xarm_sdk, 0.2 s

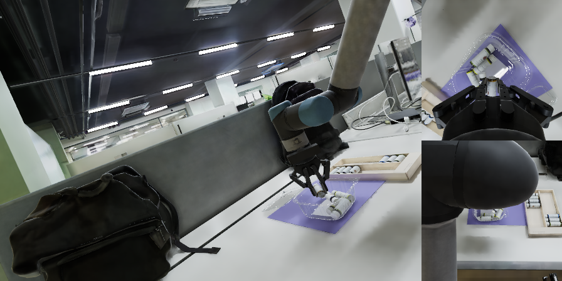R 543 6 65, -6 -7 -100, 71 70 -9, 22. Camera 71 598 381, 86 -51 -5, -49 -79 -37
arm.set_servo_cartesian([543.5, 5.7, 65.3, -175.0, 0.3, 134.9])
arm.set_gripper_position(216)

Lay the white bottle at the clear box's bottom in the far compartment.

arm.set_servo_cartesian([544.1, -1.4, 128.2, -175.0, 0.1, 137.2])
arm.set_gripper_position(1)
